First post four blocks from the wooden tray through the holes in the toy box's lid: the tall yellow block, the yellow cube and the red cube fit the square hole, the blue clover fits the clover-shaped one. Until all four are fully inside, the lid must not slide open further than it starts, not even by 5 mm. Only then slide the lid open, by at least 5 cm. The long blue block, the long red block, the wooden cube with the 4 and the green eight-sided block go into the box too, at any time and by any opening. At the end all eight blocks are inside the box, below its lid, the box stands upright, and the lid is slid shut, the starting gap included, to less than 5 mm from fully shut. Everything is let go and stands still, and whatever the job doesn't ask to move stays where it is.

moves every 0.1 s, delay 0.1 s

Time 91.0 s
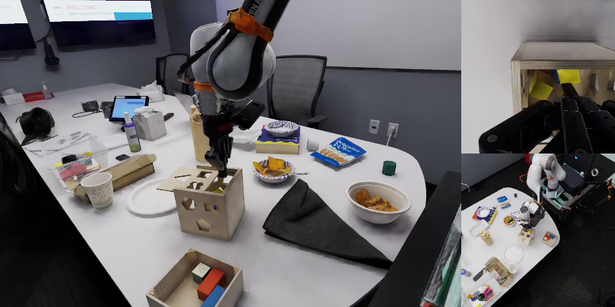C525 R489581400500600499465499406000e570438366

R497519502
R490516504
R484512506
R474507509
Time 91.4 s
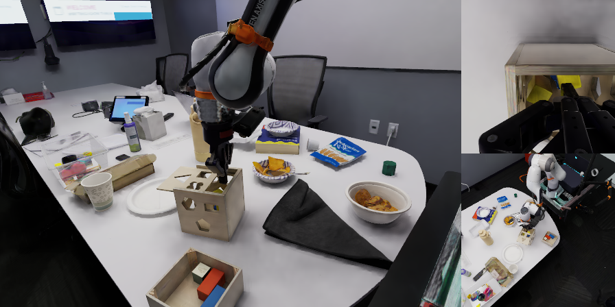C525 R489586399500600498465499406000e568441368

R470504510
R473503507
R477503506
R479502505
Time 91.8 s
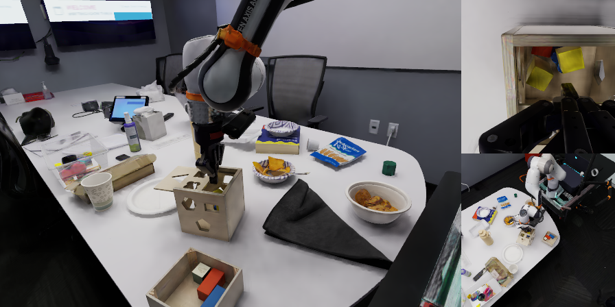C525 R482586402498600499465498406000e565444370

R481502505
R483502504
R486502504
R487502503
